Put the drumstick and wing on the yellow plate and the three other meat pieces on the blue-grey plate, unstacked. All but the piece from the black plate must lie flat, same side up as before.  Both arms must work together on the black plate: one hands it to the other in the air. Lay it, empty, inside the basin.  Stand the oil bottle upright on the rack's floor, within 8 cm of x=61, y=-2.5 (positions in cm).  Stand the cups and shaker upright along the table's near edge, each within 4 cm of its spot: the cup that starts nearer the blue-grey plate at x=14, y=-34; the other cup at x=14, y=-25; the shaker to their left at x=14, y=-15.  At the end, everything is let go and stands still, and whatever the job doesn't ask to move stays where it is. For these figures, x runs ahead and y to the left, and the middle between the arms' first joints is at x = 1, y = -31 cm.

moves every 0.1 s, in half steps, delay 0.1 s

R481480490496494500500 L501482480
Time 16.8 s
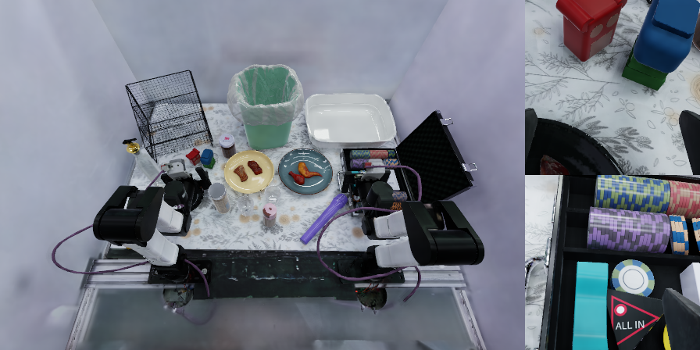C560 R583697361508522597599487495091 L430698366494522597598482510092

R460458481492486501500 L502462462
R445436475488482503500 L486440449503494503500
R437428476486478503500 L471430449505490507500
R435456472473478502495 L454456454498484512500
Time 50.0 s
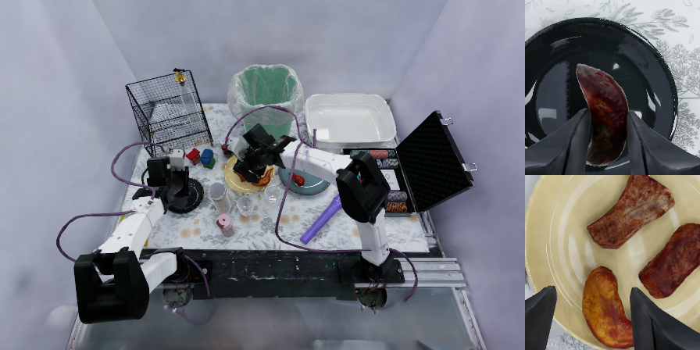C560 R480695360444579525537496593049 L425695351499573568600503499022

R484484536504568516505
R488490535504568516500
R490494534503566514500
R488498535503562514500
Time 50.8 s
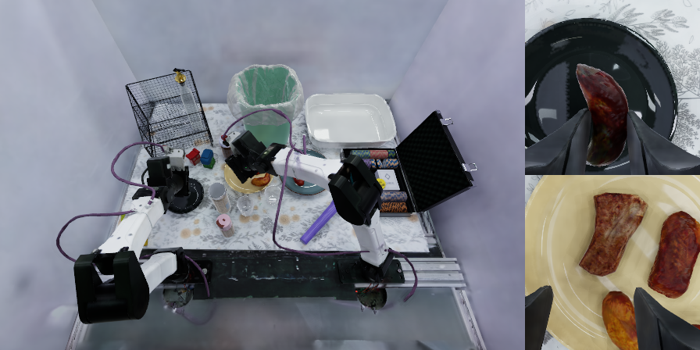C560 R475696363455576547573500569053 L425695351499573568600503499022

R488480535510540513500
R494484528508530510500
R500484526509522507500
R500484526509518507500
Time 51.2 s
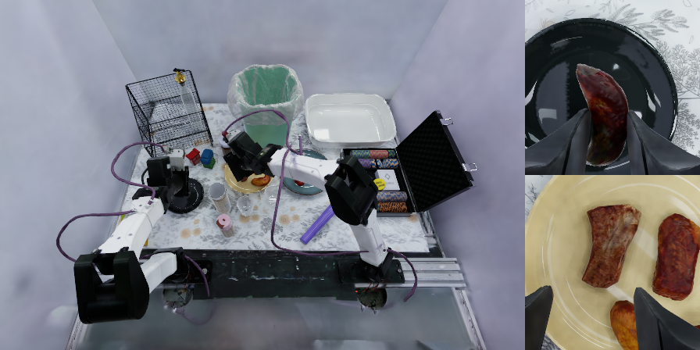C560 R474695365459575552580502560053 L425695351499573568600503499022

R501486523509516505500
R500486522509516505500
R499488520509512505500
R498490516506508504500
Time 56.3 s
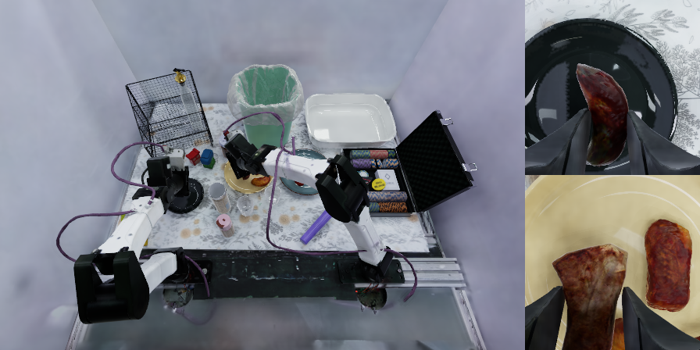C560 R474700369467576556586500551037 L425695351499573568600503499022

R489468500507498508500
R489468500507498508500
R490472502506498509500
R491478506505500507500
R496492506
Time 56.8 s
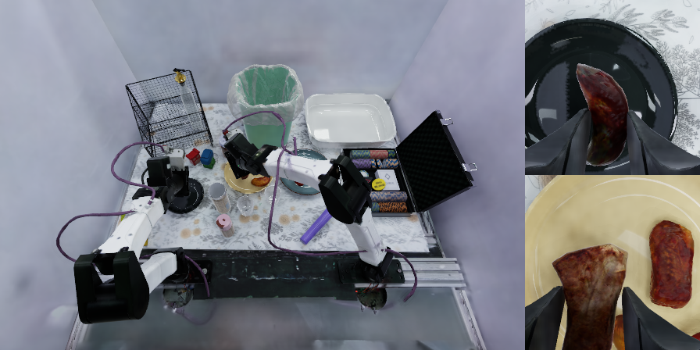C560 R472696368464573558586502552037 L425695351499573568600503499022

R500504504
R503510503
R503510501
R503508501
R503510501
R503508501
R503508501
R503508501
R503508501
R503508501
R530508499
R558506501501502497500
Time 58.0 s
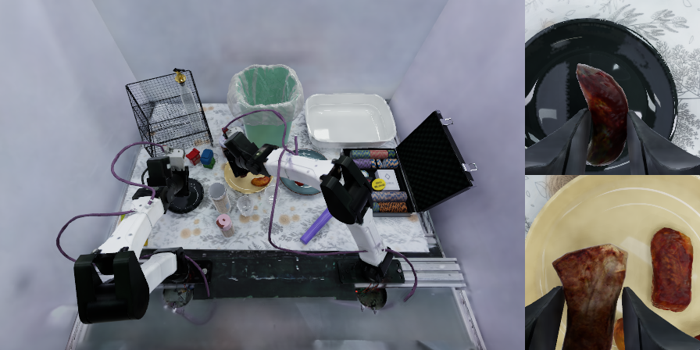C560 R472695368463572558586502552037 L425695351499573568600503499022

R583502497
R592474504505502502500
R584446516512500508500
R576440519515498511500
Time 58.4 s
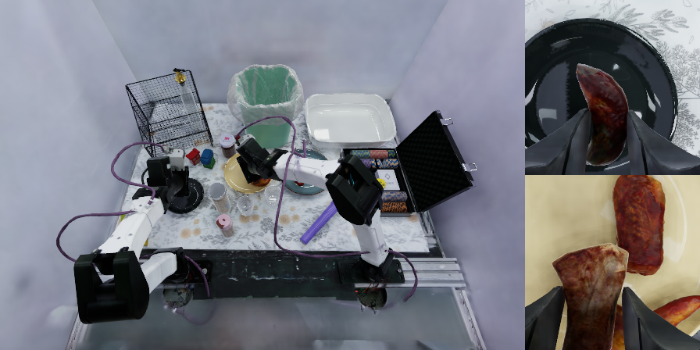C560 R487701366469577556587500549037 L425695351499573568600503499022

R575452515514496507500
R579468514510496504500
R581476515508496503500
R582478517508496503500
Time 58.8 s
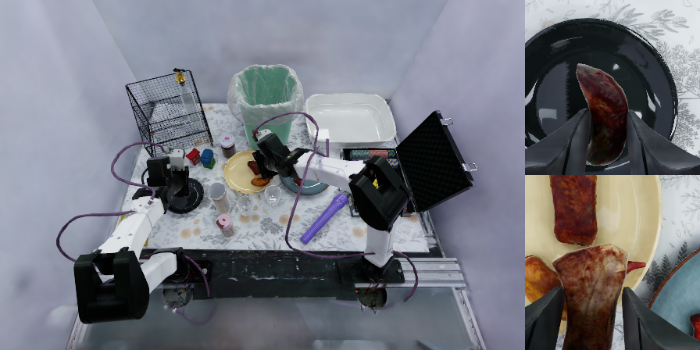C560 R500698368469574559588500547037 L425695351499573568600503499022

R581476519510496503500
R579474520510494504500
R578476523510494503500
R579480527510494503500
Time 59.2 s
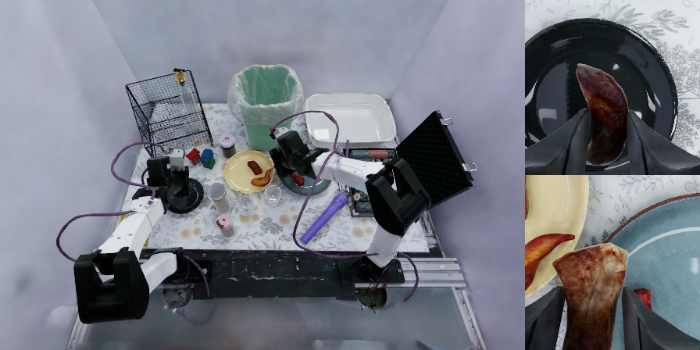C560 R515697370470574561589499545037 L425695351499573568600503499022

R576482530510494503500
R576486530510494503500
R573488533509492501500
R571486538509492501500
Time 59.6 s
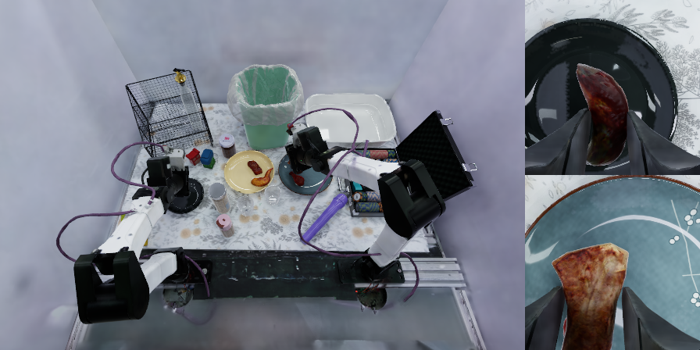C560 R528698375471573562590499543037 L425695351499573568600503499022

R566494542509492501500
R565502543506492500500
R544532530497490499500
R524562518490490496500
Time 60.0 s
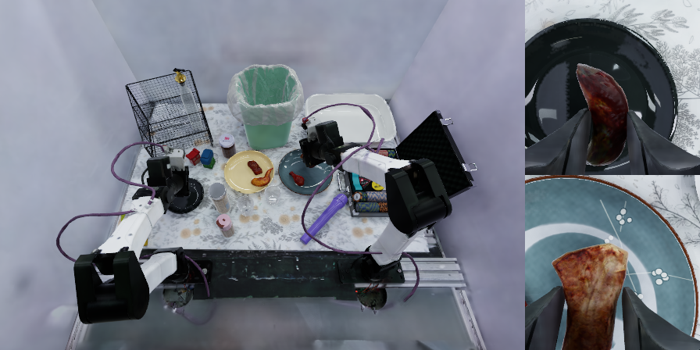C560 R540697381472571564591498541037 L425695351499573568600503499022

R504574509485488495500
R495570504485490495500
R490538508493490498500
R491514514498492501500
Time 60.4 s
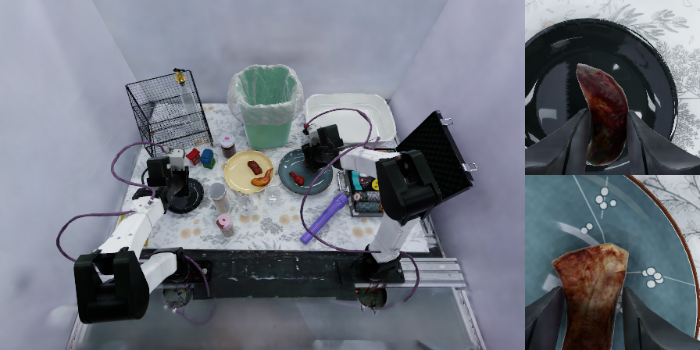C560 R542709380474578556590499543037 L425695351499573568600503499022

R490500517503494501500
R491500516503494501500
R493500514503494501515
R493500514501494502515
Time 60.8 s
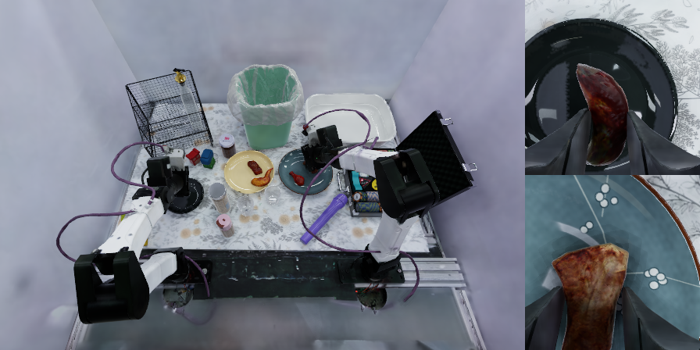C560 R542709380473578556590499544039 L425695351499573568600503499022

R493500514503494501513
R493500514503494501500
R494498513
R495498509
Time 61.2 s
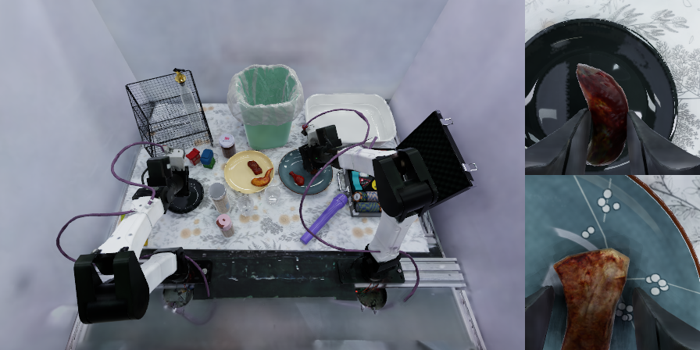C560 R541710381472578556589499545051 L425695351499573568600503499022

R498498505
R499470503508500503500
R501444502513500506500
R501418502520500507500
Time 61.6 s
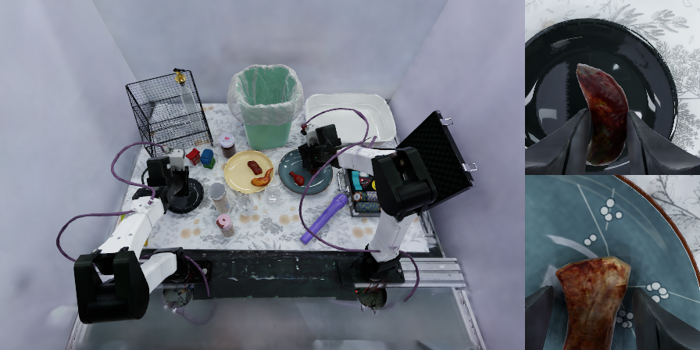C560 R540710382471577556589499546051 L425695351499573568600503499022

R501392502525502509500
R494396481522494506500
R489420457513486501500
R482460428502474493505
